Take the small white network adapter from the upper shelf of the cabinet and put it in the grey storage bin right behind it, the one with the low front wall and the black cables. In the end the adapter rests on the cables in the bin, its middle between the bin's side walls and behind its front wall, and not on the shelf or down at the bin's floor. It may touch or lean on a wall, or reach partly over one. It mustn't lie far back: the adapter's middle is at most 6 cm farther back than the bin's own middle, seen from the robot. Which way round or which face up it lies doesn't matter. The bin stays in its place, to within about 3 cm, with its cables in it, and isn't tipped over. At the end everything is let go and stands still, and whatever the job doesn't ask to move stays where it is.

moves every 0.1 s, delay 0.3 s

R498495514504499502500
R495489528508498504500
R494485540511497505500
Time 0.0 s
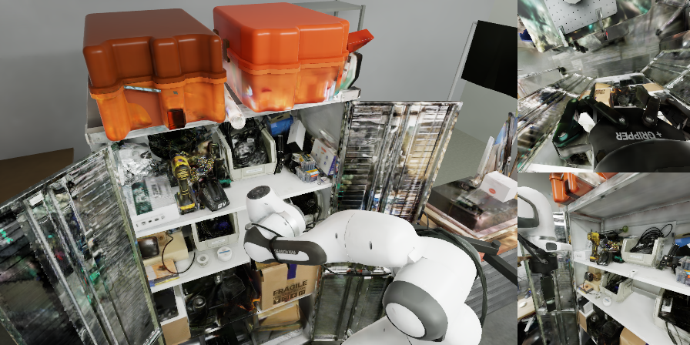C535 R515733436516599502403516480090e581632349

R496481547513497506500
R496478551513496506500
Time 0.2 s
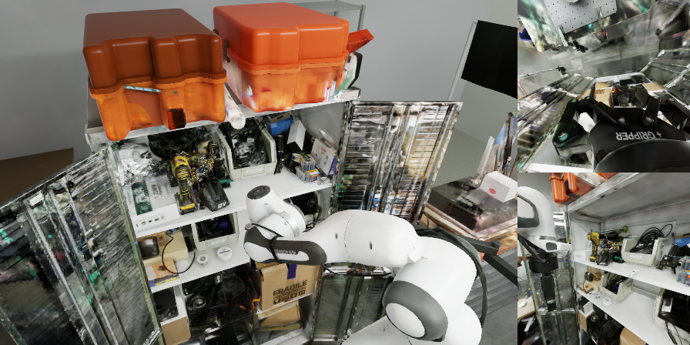C535 R514732438514599504403515480090e581632349

R495478550513496506500
R494478551513496505500
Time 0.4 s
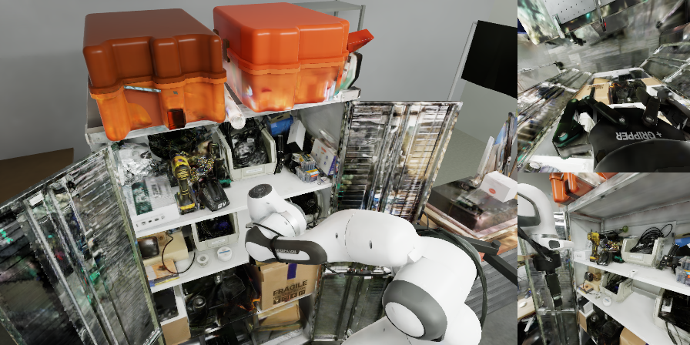C535 R513730443511599510403513480090e581632349

R493478551513496505500
R493480551513496505500
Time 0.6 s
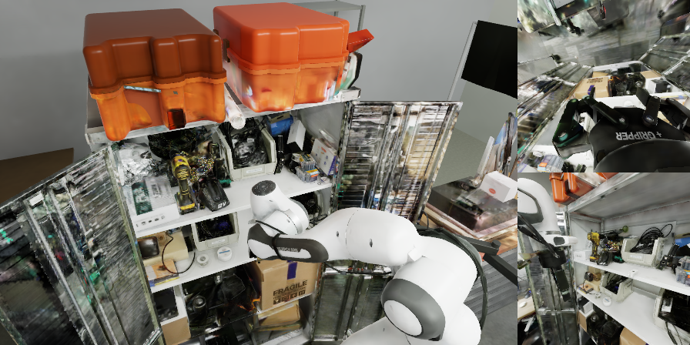C535 R512727450507598517403511479090e581632349

R492480552513496505500
R492481553513496505500
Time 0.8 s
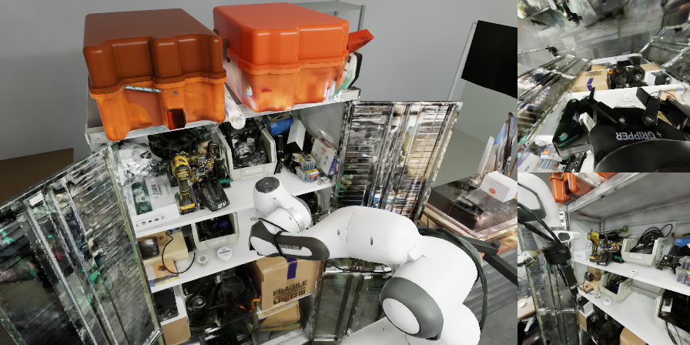C535 R511724457504597524403509479090e580632349

R492481552512496505500
R492481553512496505500
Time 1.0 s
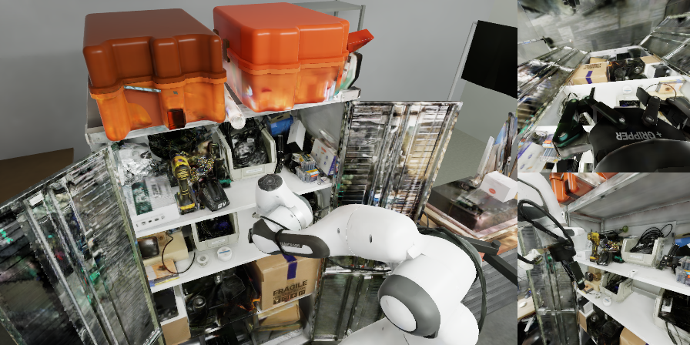C535 R510721463500595531403507478090e580632350

R492480554513496505500
R492481554513496505500
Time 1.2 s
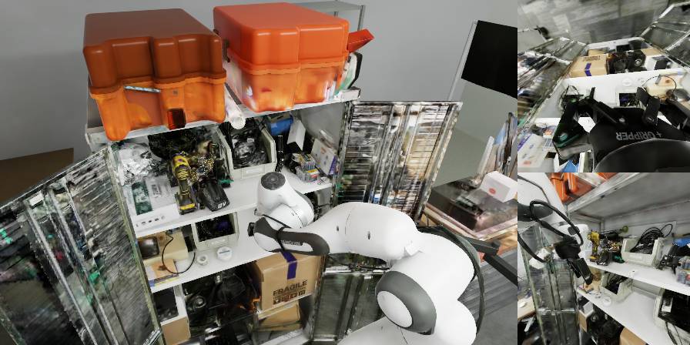C535 R509719470497593537403506477090e579631352

R492481554513496505500
R492480554513495505500
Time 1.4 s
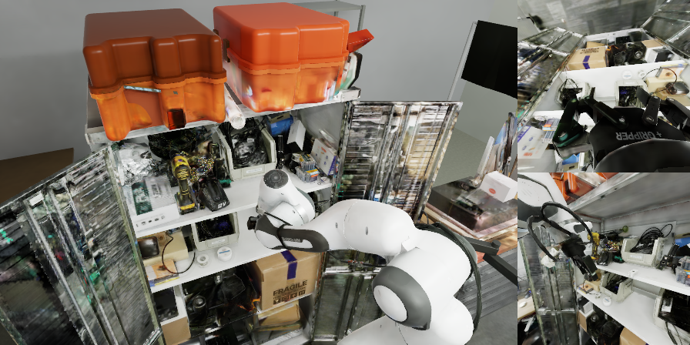C535 R507716477493590543403504476090e578631354

R492480553513495505500
R491480554512496504500
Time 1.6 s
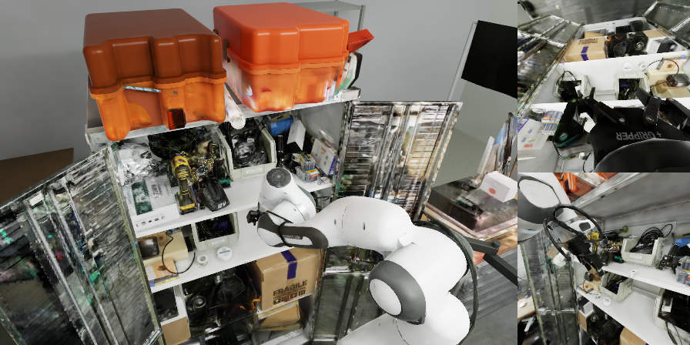C535 R506713483490587548403503475090e577631356

R491481554511496504500
R491481552509497504500
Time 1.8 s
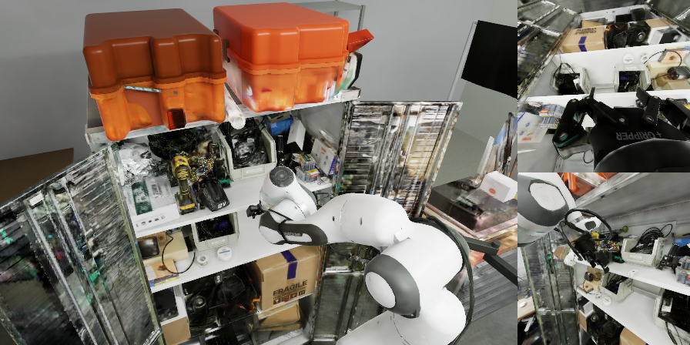C535 R505711490486583554404501473090e576631359

R493486542507497502500
R494487537505498501500
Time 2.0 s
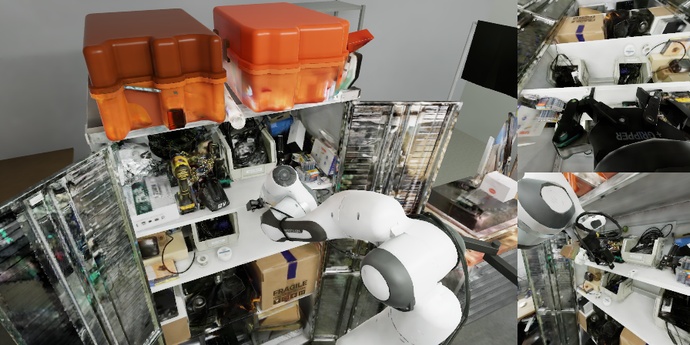C535 R504708496483580558404500472090e575631363

R494488533503498500500
R494488531
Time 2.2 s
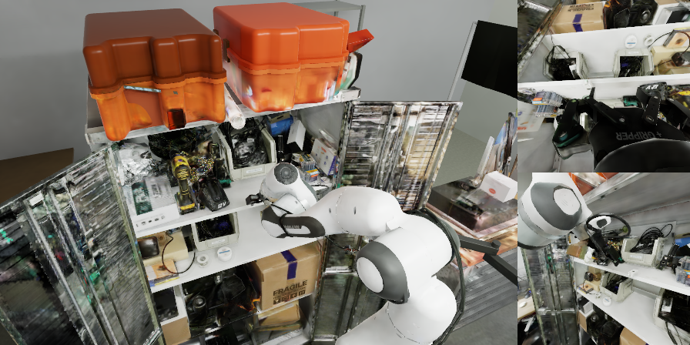C535 R504706502481577561404499471090e574631366

R495488529
R496491525
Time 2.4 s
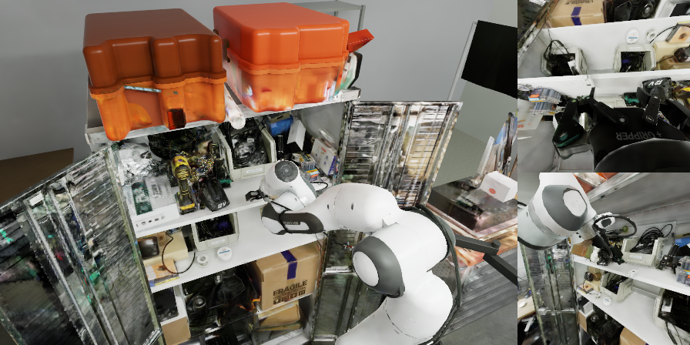C535 R503705506480576561404499470090e574631369

R497492522
R498493520
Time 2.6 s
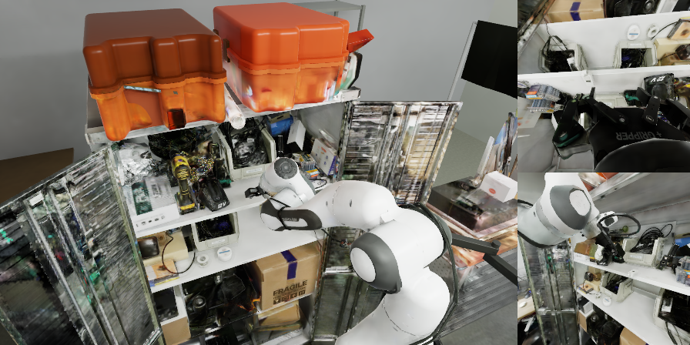C535 R502704509479576562405499470090e573631371

R499494518
R500494517
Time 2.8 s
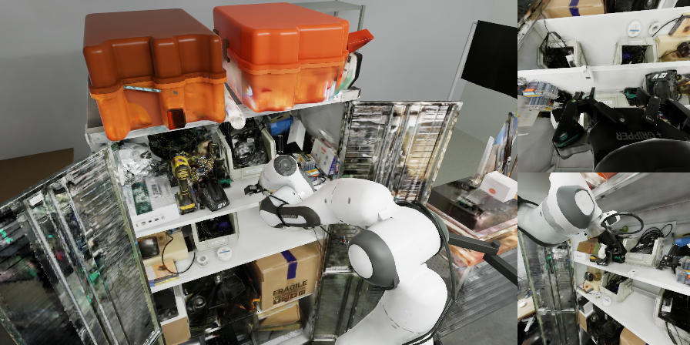C535 R501703511479575562405499470090e573632373

R500494516
R500495513
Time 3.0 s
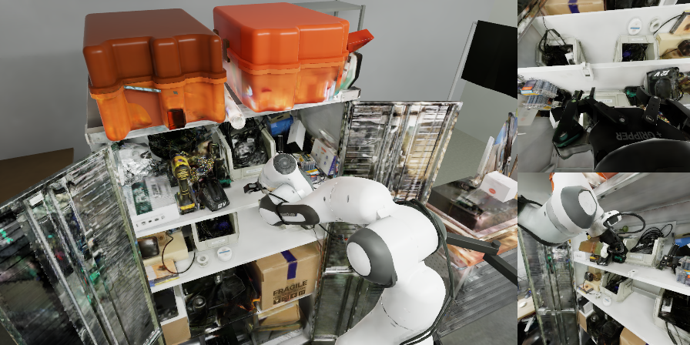C535 R501702513479575563405499469090e572632374

R501496511
R501497508
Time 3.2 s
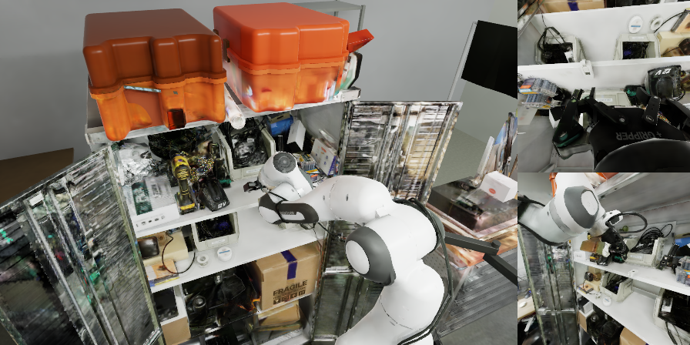C535 R501702514479575563405499469090e572632376

R502498507
R502498506
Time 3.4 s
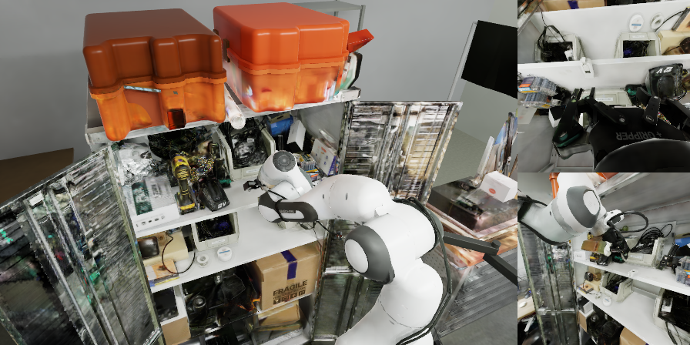C535 R501701515479575563405499469090e572632376

R502498506
R501498506
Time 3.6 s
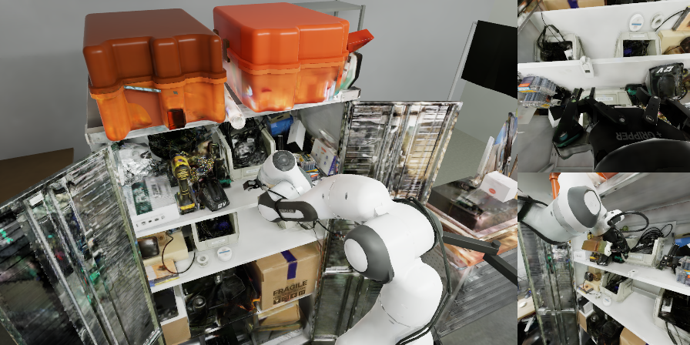C535 R500701515479575563405499469090e572632376

R500498505
R499499503
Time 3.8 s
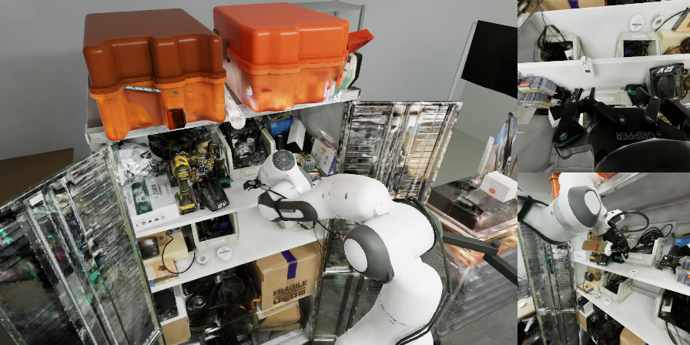C535 R501701516479575563405500469090e572632377

R499500501
hold
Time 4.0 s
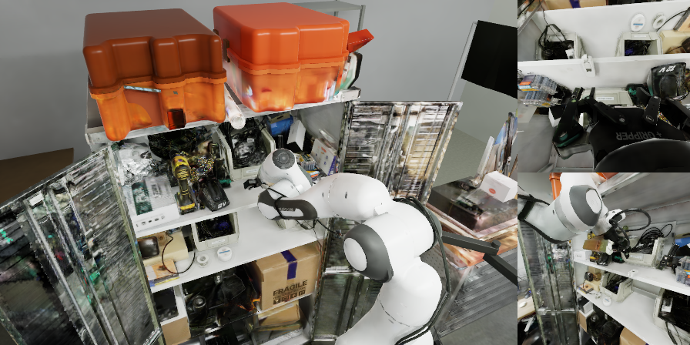C535 R501701517480575563405500469090e571632377

hold
hold
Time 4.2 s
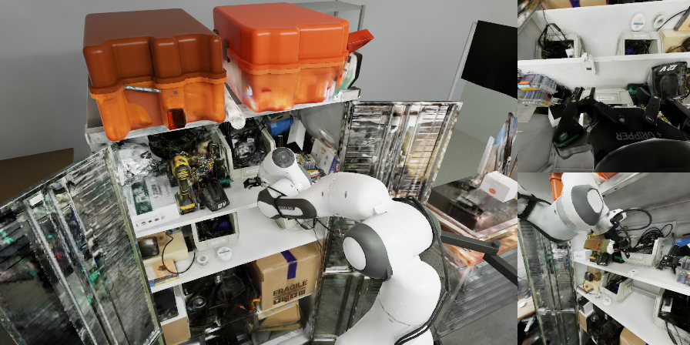C535 R501701517480576562405500469090e571632378

hold
hold
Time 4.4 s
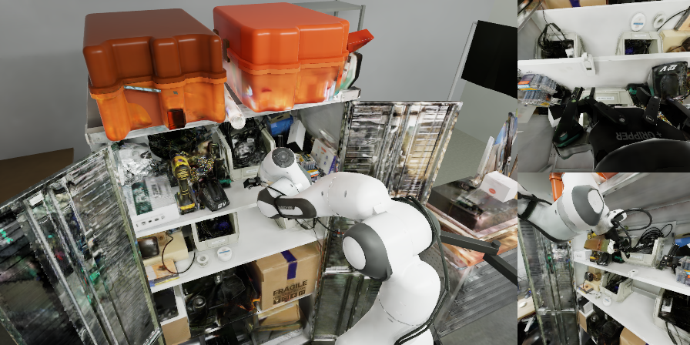C535 R501701517480576562405500469090e571632378

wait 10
R512508502499499499482
R524517506497498499482
R531522509496498498485
R535525512496498498479
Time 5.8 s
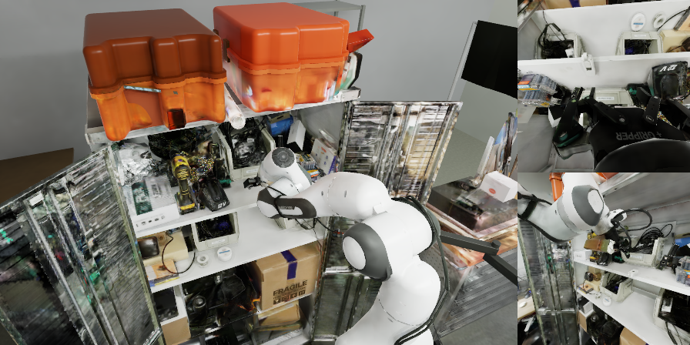C535 R501701517479576562405500469087e571632378

R531525513497497498485
R526524512498497499488
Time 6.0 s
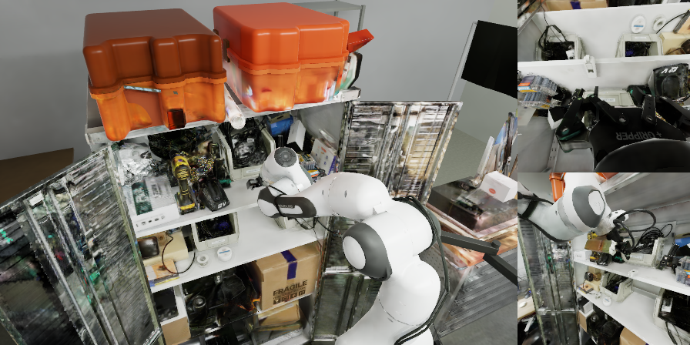C535 R505703518479577560405499468071e572632378

R519519511
R512517510
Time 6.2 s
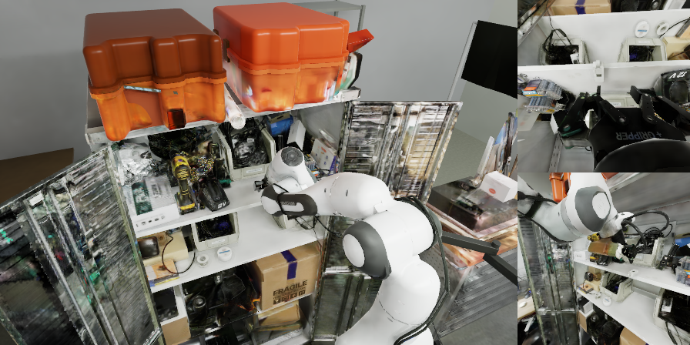C535 R510707519480579558406500467059e572633379

R508515510
R505515509
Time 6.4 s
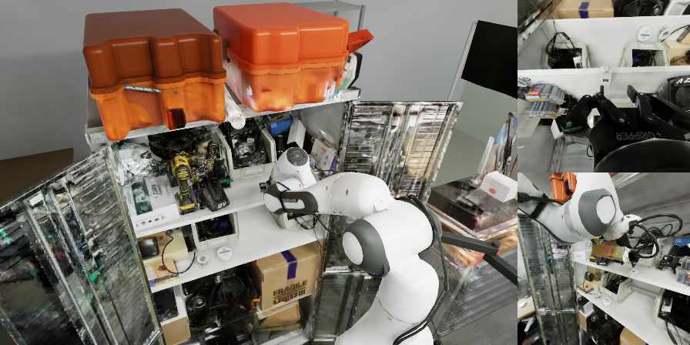C535 R514710520479580556406500466056e572633380

R505514509501500500500
R504512509
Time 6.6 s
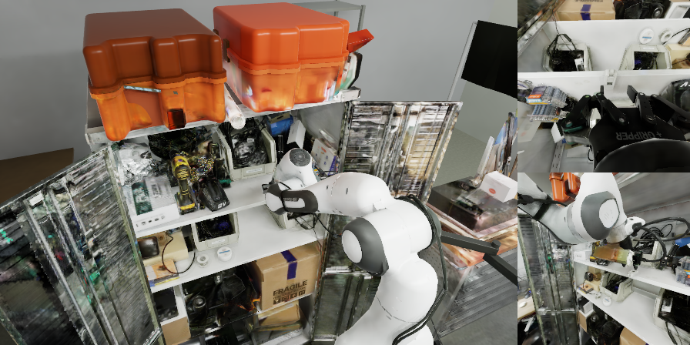C535 R515712521479581555406500465056e572633381

R503511510
R502509510
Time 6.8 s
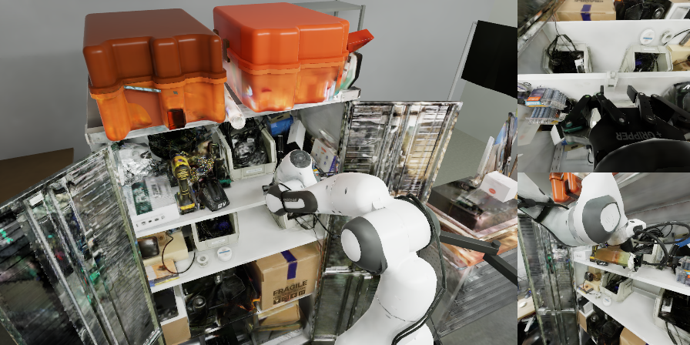C535 R515714521479581555406500465056e572633382

R502509510
R502508510503500501500
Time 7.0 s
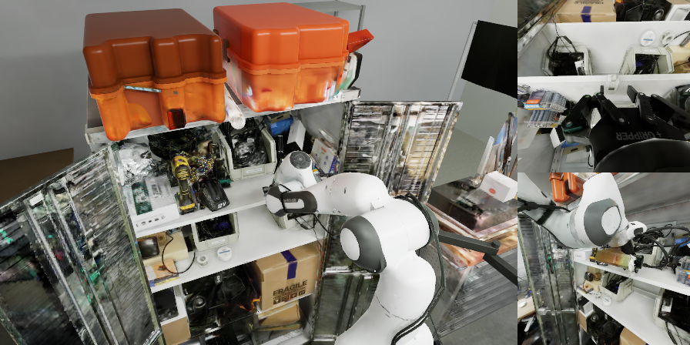C535 R515715521480581554406500465056e572633383

R502506510503500501460
R503505509503500501460
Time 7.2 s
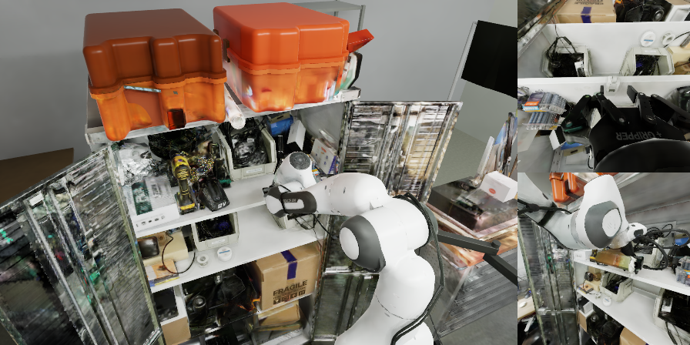C535 R515716522480582554406500465056e572634384

R503503508503500500460
R503502507502500500460
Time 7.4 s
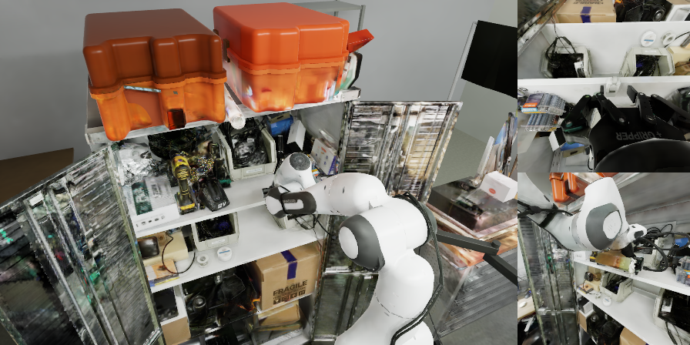C535 R515717522479581554406500465053e571634384

R503502507502500500465
R503502506502500500473
